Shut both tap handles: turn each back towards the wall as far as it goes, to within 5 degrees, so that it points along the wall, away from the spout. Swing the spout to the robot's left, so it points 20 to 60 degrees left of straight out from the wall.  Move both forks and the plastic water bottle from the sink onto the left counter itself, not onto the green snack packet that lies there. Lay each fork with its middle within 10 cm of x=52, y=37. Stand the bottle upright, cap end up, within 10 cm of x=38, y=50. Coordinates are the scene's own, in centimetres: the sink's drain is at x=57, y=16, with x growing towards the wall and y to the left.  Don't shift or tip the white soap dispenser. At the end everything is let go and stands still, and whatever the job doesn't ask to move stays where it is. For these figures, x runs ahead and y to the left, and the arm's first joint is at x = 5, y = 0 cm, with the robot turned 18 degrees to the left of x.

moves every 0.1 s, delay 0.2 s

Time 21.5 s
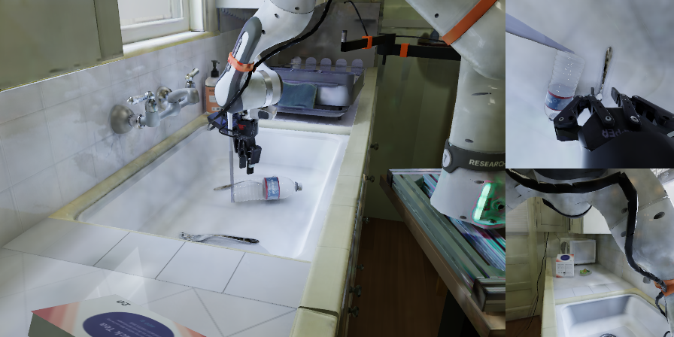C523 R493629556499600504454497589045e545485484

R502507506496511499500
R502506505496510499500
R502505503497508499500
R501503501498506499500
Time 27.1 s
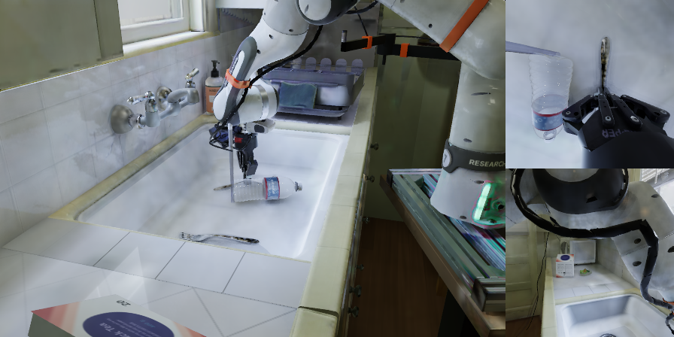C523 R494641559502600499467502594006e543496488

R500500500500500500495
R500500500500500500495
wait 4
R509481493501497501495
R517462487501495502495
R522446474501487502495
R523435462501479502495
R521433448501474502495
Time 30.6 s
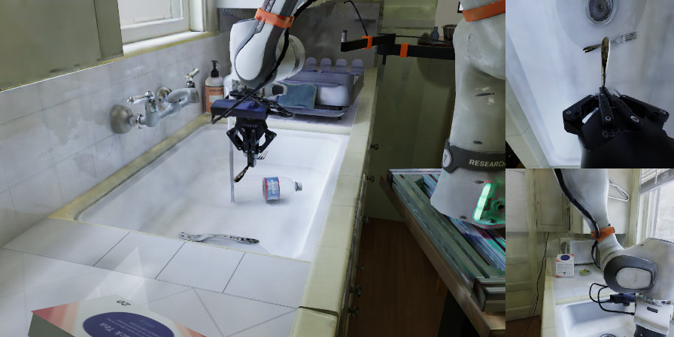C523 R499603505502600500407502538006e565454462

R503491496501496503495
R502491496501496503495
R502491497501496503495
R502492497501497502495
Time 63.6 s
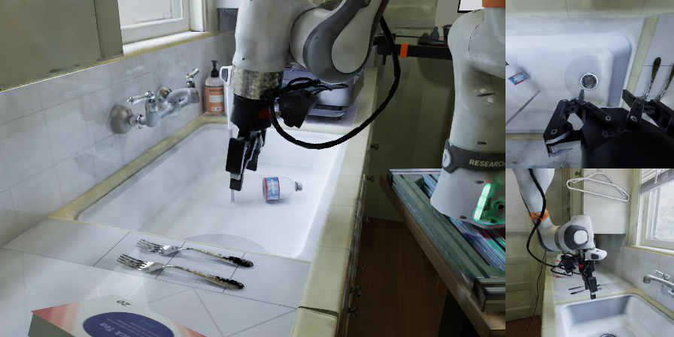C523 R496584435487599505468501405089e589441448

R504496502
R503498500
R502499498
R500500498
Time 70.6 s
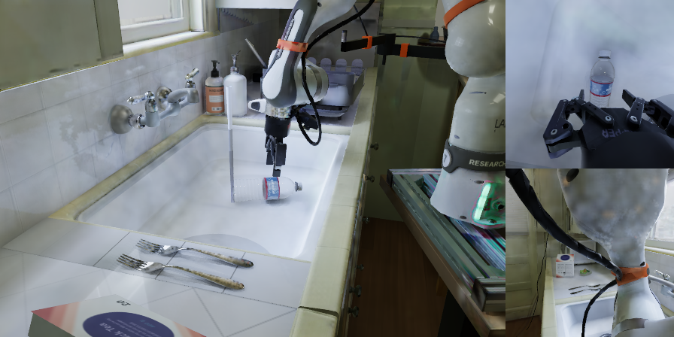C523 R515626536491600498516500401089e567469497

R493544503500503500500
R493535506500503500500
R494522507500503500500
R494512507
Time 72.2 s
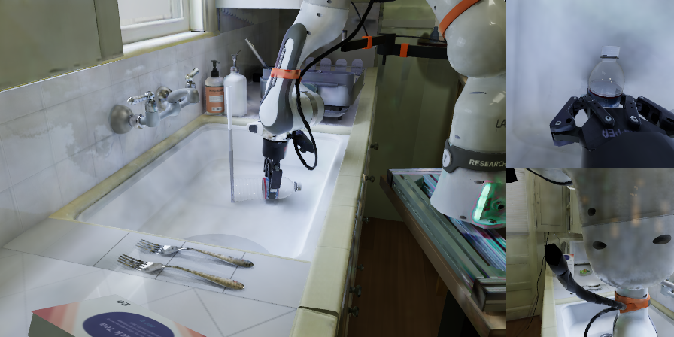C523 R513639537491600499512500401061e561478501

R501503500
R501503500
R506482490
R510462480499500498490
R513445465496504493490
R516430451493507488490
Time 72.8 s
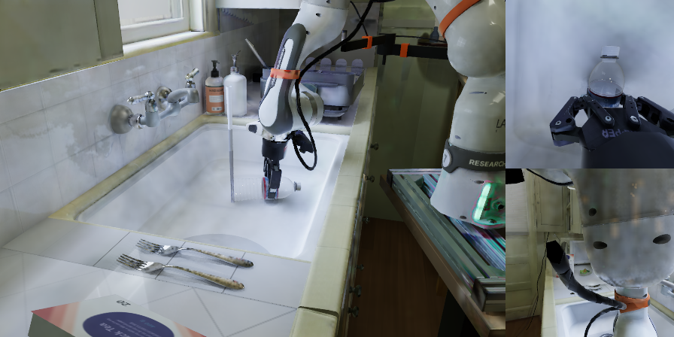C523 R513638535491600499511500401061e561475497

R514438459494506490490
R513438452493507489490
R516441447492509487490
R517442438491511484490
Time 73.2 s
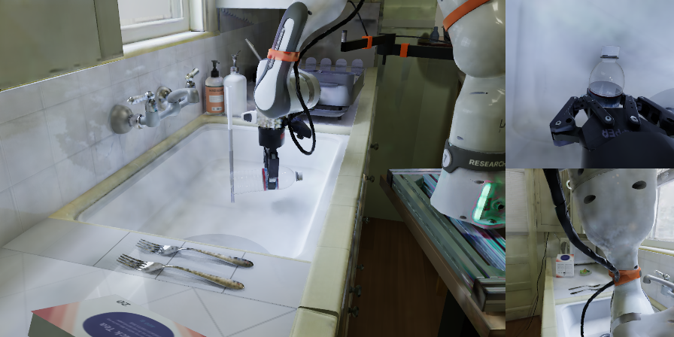C523 R512625525500600494506494400061e563466488

R514440433491511483490
R512453450494508488490
R513467470497504493490
R516481488499502497490
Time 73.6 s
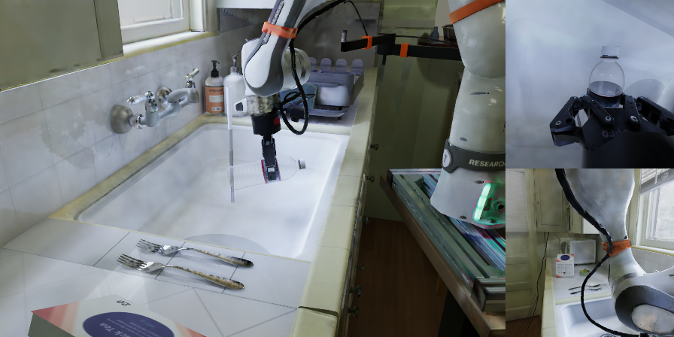C523 R513612508514598484493484401061e566458479

R517489496
R515491498
R512490496
R509489496
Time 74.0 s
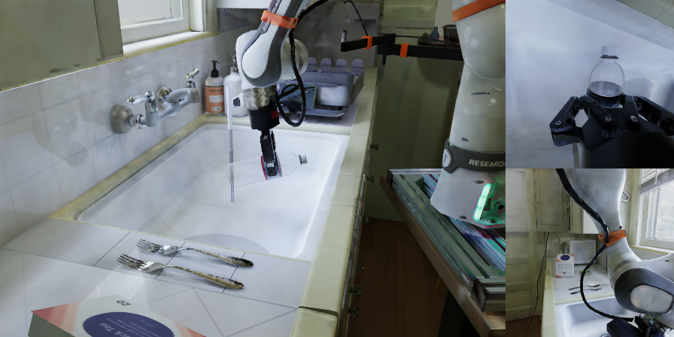C523 R515609506516597483491484402061e568455475

R506490497
R504493499
R502497500
hold
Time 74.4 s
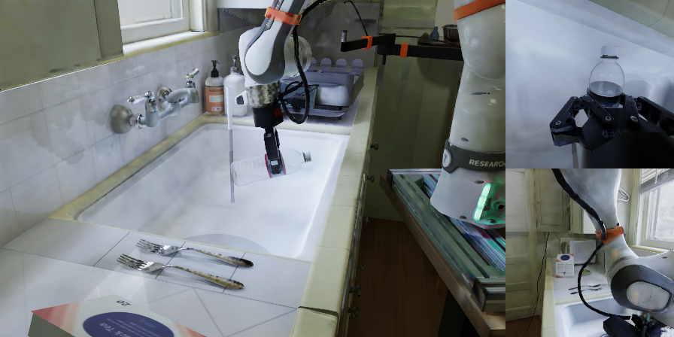C523 R517607505517597482491484402061e569454475

R499502500
R498503500
R497503500
R498503500
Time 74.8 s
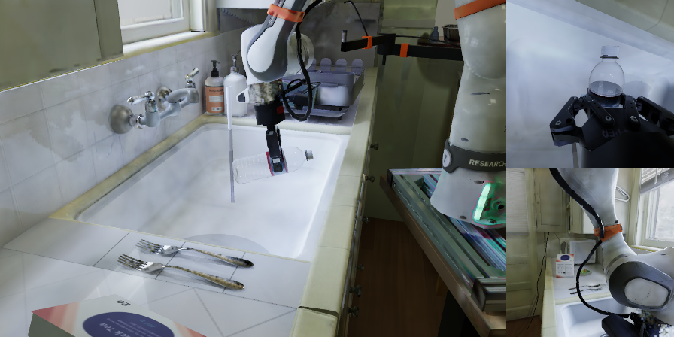C523 R517606505517597483491484402061e571453474

R498503501
R498503501
R498503501
R498503501
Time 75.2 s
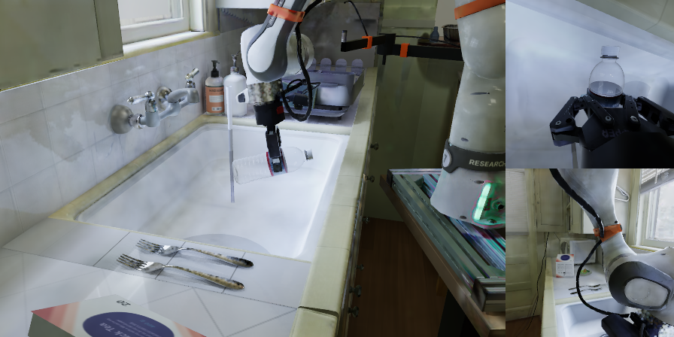C523 R517606505517597482491484402061e571453474

R498502501
R498502502
R497501502
R497501502
R498500501
hold
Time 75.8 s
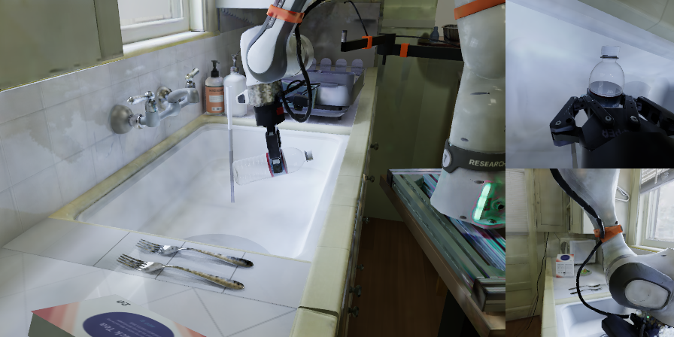C523 R517607505517597482491484402061e570453475

hold
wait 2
R499488480497503495490
R499476460494507490490
R498469449493509488490
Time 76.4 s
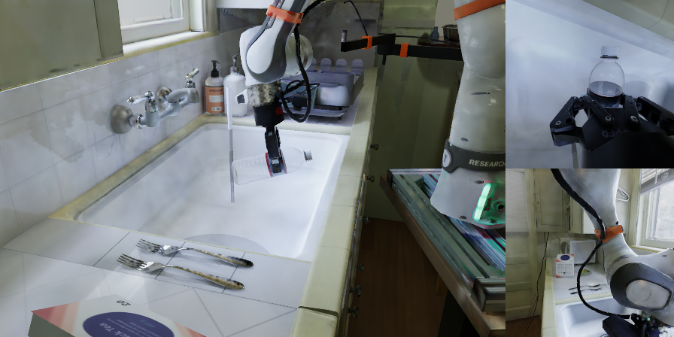C523 R517606503518596481489483402061e570453474

R496465446493509488490
R497465448493509489490
R499472461494507492490
R499474462494507492490
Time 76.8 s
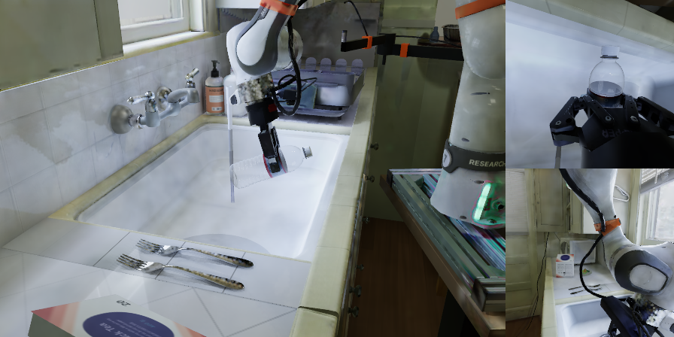C523 R516600491528593475481480404061e570452472

R500475459494508492490
R499473453493509491490
R498477461494507493490
R497476459494507492490
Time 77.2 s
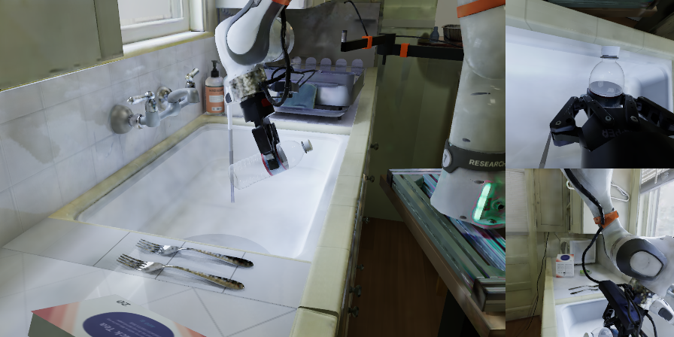C523 R516594481534589469473477406061e571451469

R497475456493508492490
R497473451492509490490
R497477460494507493490
R496477459494507492490
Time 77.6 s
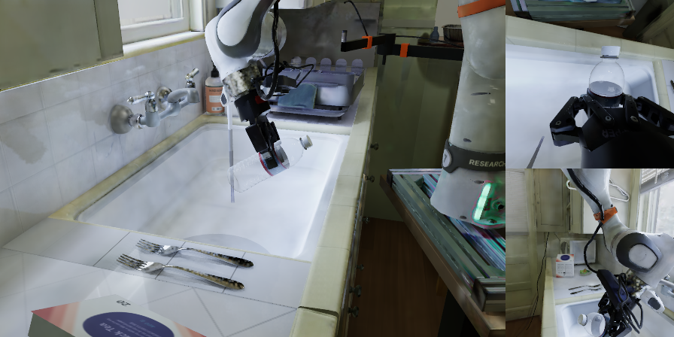C523 R515588468540583461464476410061e570451467

R496477456493508492490
R496475450492509490490
R496480460494507492490
R495480458494507492490
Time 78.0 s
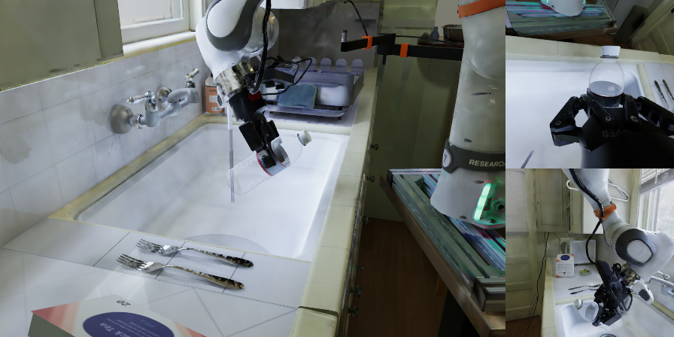C523 R514583458544578455456475414061e570451465

R495480455493507491490
R494479449492508490490
R494483459493507492490
R494484458493507491490
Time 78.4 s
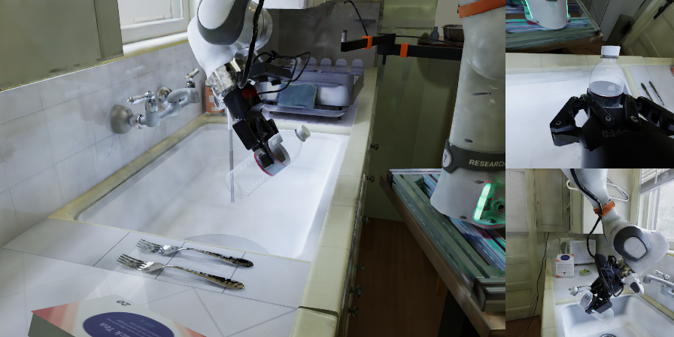C523 R513578447547572449449475418061e569451464

R494483456492508490490
R493481450491509489490
R493485459493507491490
R493485458493507491490
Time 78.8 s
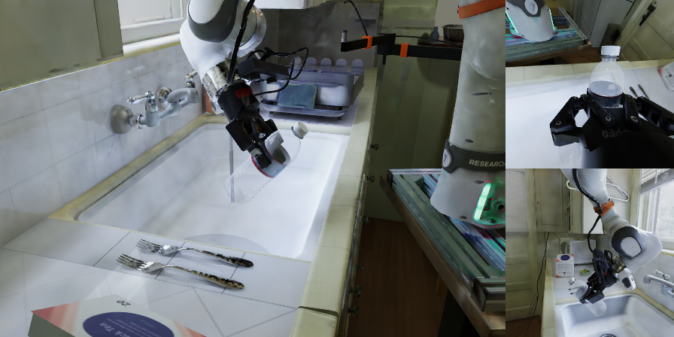C523 R512575437549566443443476422061e568452463

R492483455492507490490
R492481449491508489490
R493484459493507491490
R492485458493507491490
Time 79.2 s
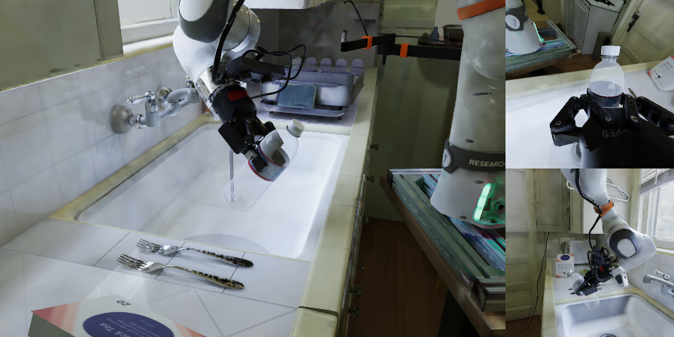C523 R510571426551559437436477427061e565453462

R492484455492508490490
R491482449491508489490
R493485459493506491490
R493485458493506491490
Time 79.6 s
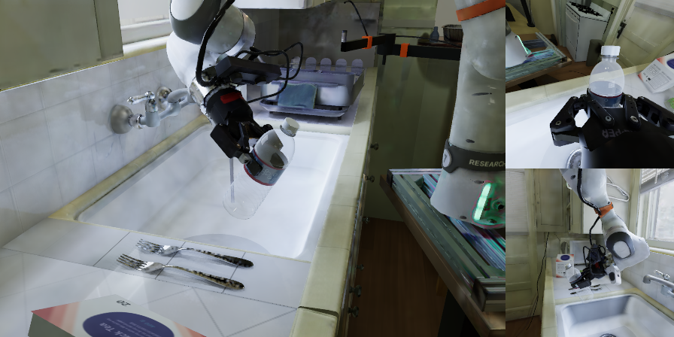C523 R509568414551551431429479432061e563455462

R492484455493507490490
R491482450492509488490
R492485460493507491490
R492486458493507490490
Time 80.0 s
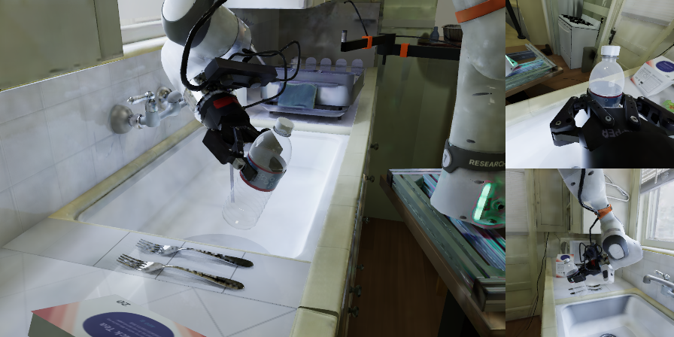C523 R507565403551544426424482438061e561456461

R491486456492507490490
R490485450491508488490
R492488460493507491490
R492489458493507490490
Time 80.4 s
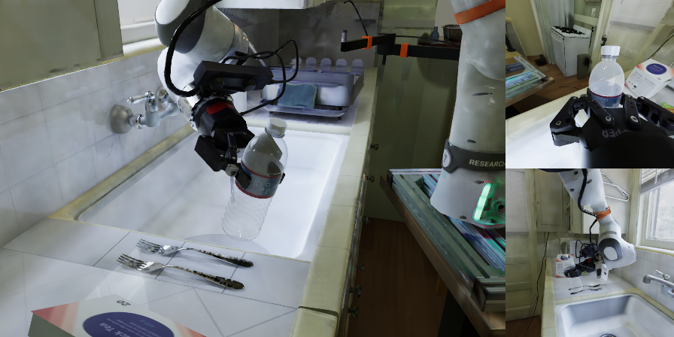C523 R505562392549535421419486443061e558458460

R490489456493508490490
R488489450493509489490
R489492459494507491490
R488496458494507491490
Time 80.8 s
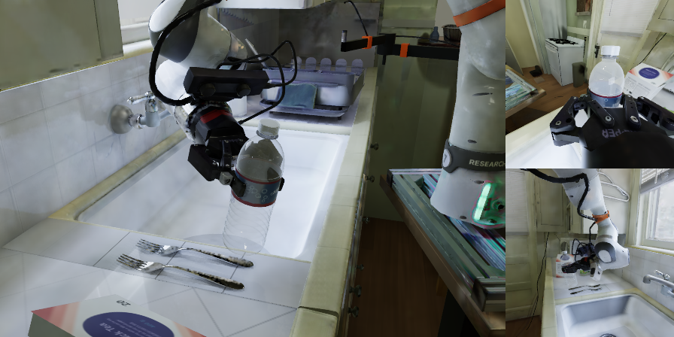C523 R504559380548526416415491449061e555461458

R487497455494508491490
R485498450494510489490
R488499459495508491490
R488507460496507493490
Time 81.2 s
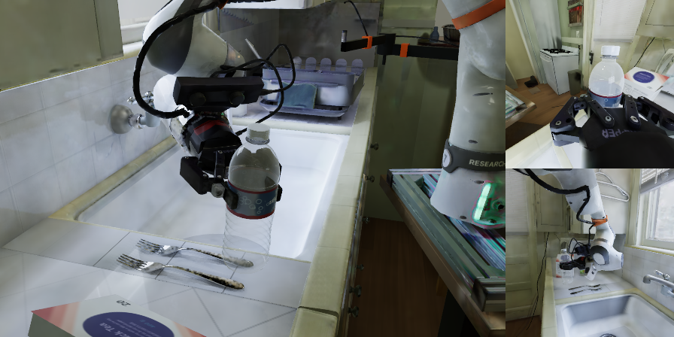C523 R502558367544516412411497455061e552464457

R486515461496506494490
R484519458496506494490
R487521467497505495490
R489521478498504496490
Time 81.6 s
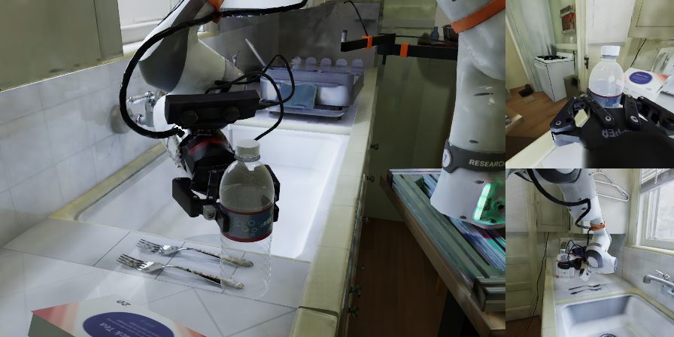C523 R500562357541512410409500458061e547469455

R491517487499503497490
R491512493499503498490
R493509494499503499490
R494507495
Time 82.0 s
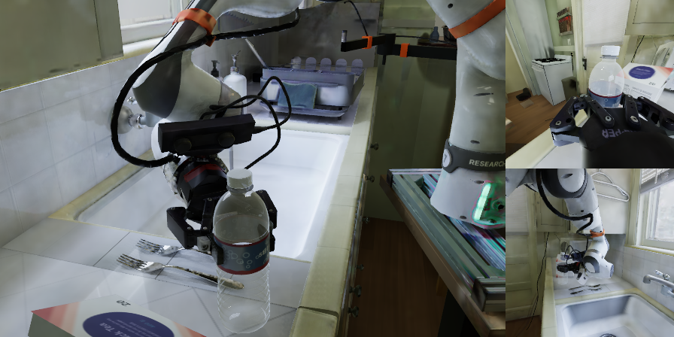C523 R499567354541510409409502459061e544474454

R495506495
R496505495
R496503495500502500528
R497503495500502501528
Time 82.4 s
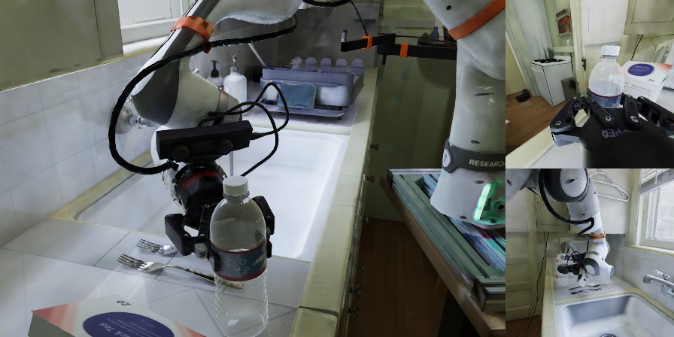C523 R498568354540509409409502460061e543475454

R497502495500502501528
R497502495500502501521
R497502495500502501512
R498502497
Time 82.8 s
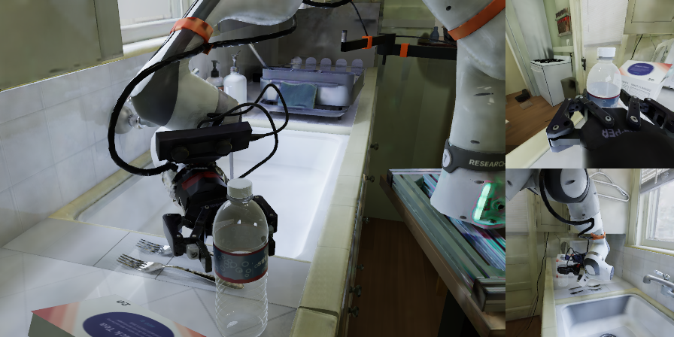C523 R498569354540509409408502460086e542476454

R499501499
hold
hold
hold
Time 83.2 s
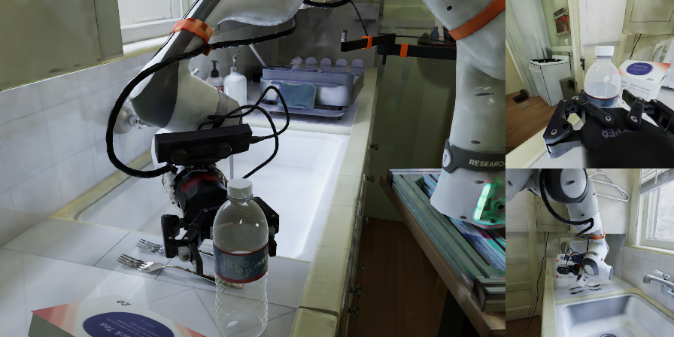C523 R497569353539509408408502461089e542476453

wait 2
R501499500
R496496514
R490493527
R487490536
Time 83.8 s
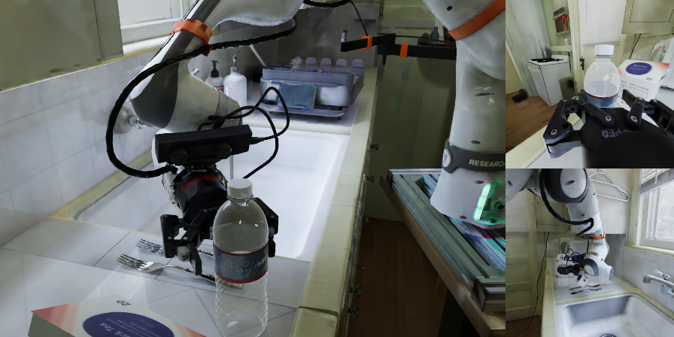C523 R496570354538510408407501462089e543475454

R485473546
R486458551499497499500
R492463539500497498500
R499475525502497497500
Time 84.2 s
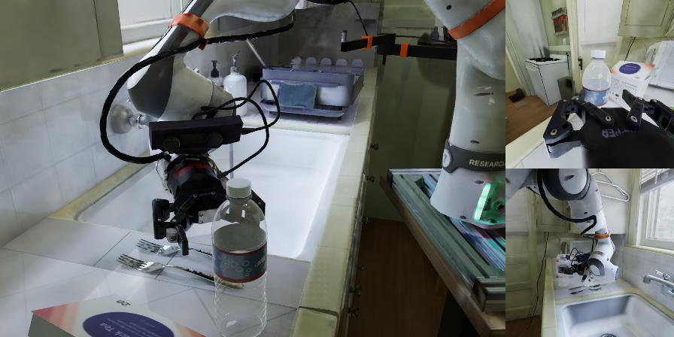C523 R490563365536508407407499464089e544474457

R506489511502496497500
R510497504502496497500
R511500503502496497500
R510500503502497497500
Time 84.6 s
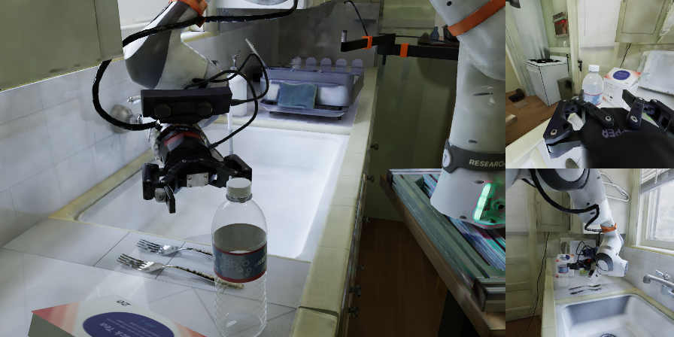C523 R488559369536509407407499464089e546471459

R508500503501497497500
R505499502
R503499502
hold
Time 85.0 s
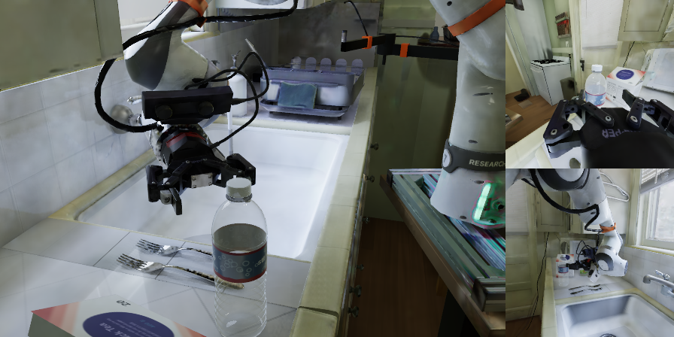C523 R490559369539509408408502461089e546471459

hold
hold
hold
hold
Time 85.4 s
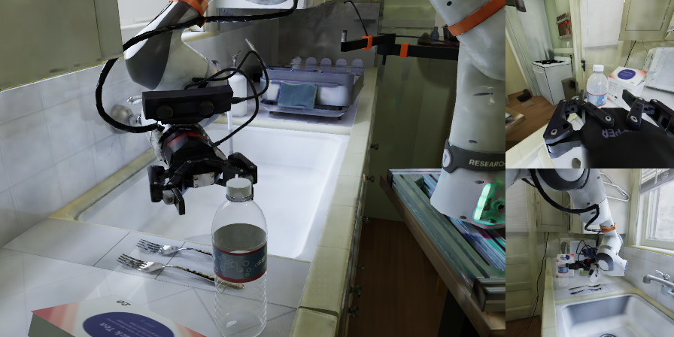C523 R490559370539509409408502461089e546471459

hold
hold
hold
hold
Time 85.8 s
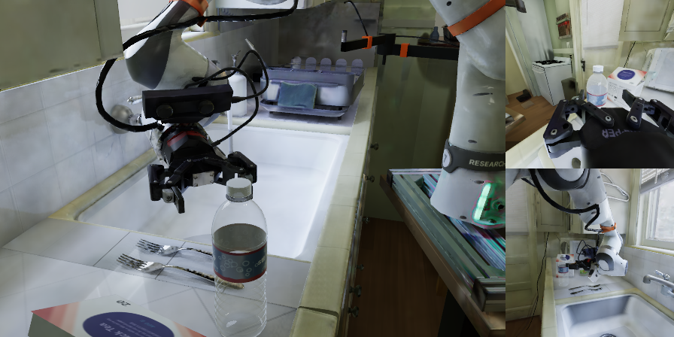C523 R490558370539509408408502461089e546471460

hold
hold
hold
hold
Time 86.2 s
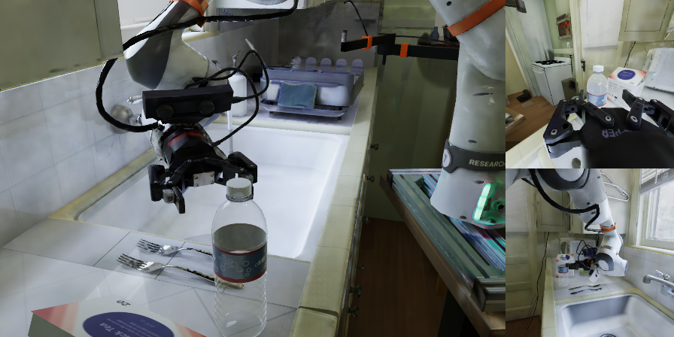C523 R490558370539509408408502461089e546471460

hold
hold
hold
hold
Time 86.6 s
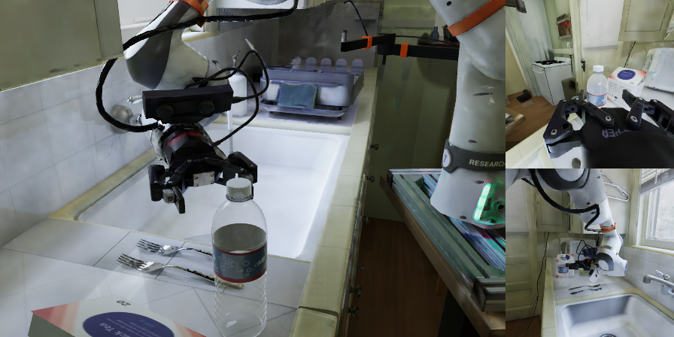C523 R490558370539509408408502461089e546471460

hold
hold
hold
hold
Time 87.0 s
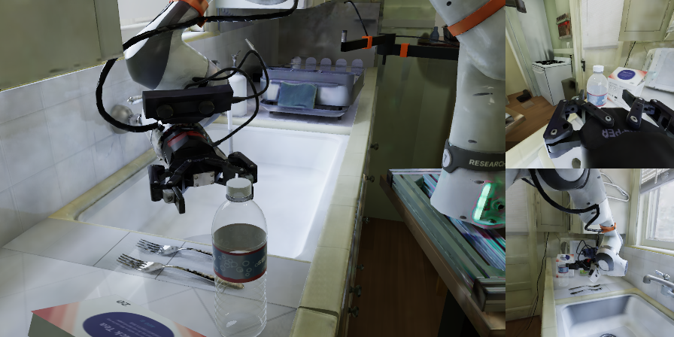C523 R490559370539509408408502461089e546471460

done
